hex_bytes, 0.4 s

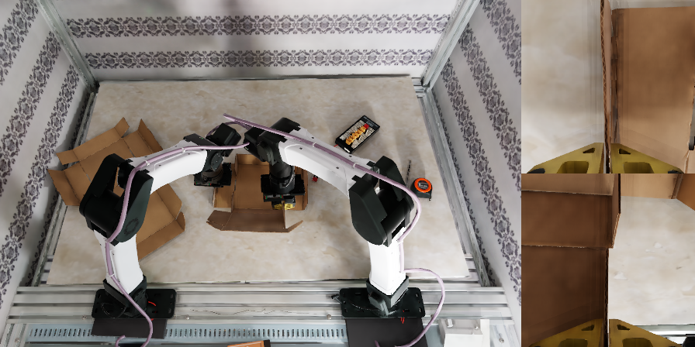R 43 852 399, 5 98 -18, 100 -5 3, 1. L -146 922 511, -6 96 26, 100 7 -4, 1. Camera 966, -1 87 50, 100 2 0

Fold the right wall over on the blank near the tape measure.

7A07F885A7D5A9C802FFF800800800800800800FFF
